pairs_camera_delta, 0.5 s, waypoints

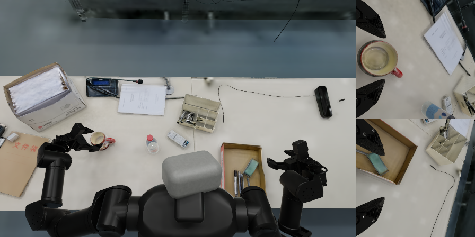R 478 178 1102, -21 -17 96, 93 -34 14, 92. L -449 109 1267, 48 -8 87, 63 72 -29, 92. Camera 1311, 2 -38 -92

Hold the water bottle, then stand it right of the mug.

L: position x=+0 y=-16 z=-37 rotation rx=+0.1 ry=+0.0 rz=+0.1 grip=+1
